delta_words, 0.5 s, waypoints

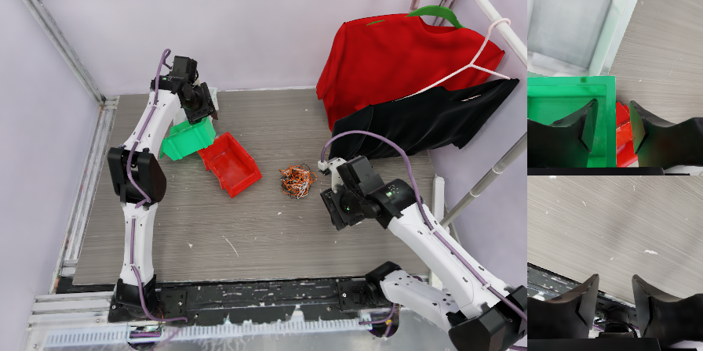R 192 771 296, -20 91 36, 87 0 49, 44. L -188 796 644, 16 86 48, 92 -30 23, 40. Camera 902, -1 88 48, 100 1 0

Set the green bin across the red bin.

R right 0 tipaway 0 open 1 L up 2 away 1 tipaway 0 close 40
